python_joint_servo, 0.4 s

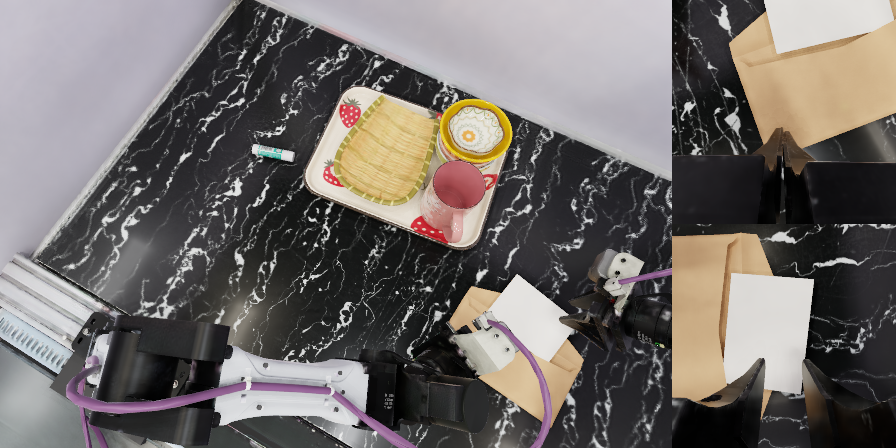R joints -12 123 97 -71 -46 -96, 398 -286 79, 6 72 -69, 99 -13 -5, 30. L joints -68 122 79 0 -32 -27, 268 -153 50, 73 -38 -57, -46 -89 0, 0. Camera 148 1 766, 28 15 -95, 47 -88 0
right.servo_j([-0.202, 2.154, 1.686, -1.246, -0.801, -1.679])
right.gripper.move(0.030)
left.servo_j([-1.194, 2.135, 1.376, 0.000, -0.565, -0.467])
left.gripper.move(0.000)

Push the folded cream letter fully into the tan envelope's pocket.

right.servo_j([-0.195, 2.071, 1.649, -1.075, -0.839, -1.525])
left.servo_j([-1.189, 2.136, 1.383, -0.007, -0.568, -0.470])
